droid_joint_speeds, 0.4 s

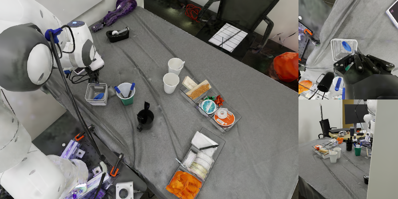R joints 5 16 26 -137 -13 143 93, 389 250 99, -12 -8 -99, 78 61 -15, 2. Camera 182 -291 894, 35 29 -89, 64 -77 0

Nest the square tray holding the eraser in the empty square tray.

[0.03, 0.00, -0.03, 0.00, 0.02, 0.00, -0.03, 0.77]
